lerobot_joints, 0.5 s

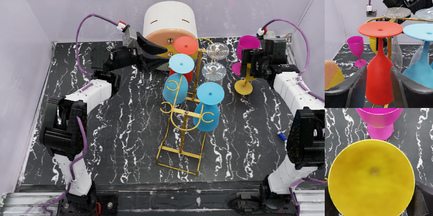R joints -1 96 72 -16 -3 1, 460 -303 150, 77 3 -64, 1 -100 -2, 81. L joints -15 107 71 65 64 -25, 405 30 308, 13 -97 21, -99 -14 -3, 36. Camera -173 23 951, 51 2 -86, -1 -100 -3
{"right_j1.pos": -0.8, "right_j2.pos": 95.7, "right_j3.pos": 71.6, "right_j4.pos": -15.7, "right_j5.pos": -2.6, "right_j6.pos": 0.9, "right_grip.pos": 89, "left_j1.pos": -15.5, "left_j2.pos": 106.8, "left_j3.pos": 71.0, "left_j4.pos": 65.4, "left_j5.pos": 64.3, "left_j6.pos": -25.0, "left_grip.pos": 40}

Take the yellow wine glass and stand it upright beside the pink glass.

{"right_j1.pos": -0.1, "right_j2.pos": 96.9, "right_j3.pos": 69.4, "right_j4.pos": -13.7, "right_j5.pos": -0.1, "right_j6.pos": 1.1, "right_grip.pos": 44, "left_j1.pos": -15.4, "left_j2.pos": 106.6, "left_j3.pos": 71.0, "left_j4.pos": 64.8, "left_j5.pos": 63.7, "left_j6.pos": -25.2, "left_grip.pos": 40}
